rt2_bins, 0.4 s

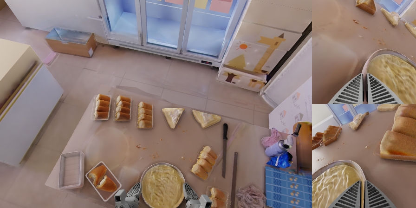R 223 -141 35, 79 29 -54, 0 -88 -47, 6. L 222 139 37, 71 -32 -63, 2 -88 47, 6. Camera 72 35 1294, 49 1 -87, 1 -100 0

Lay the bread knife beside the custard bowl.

0 128 128 129 128 127 127 212 129 129 128 128 128 126 213
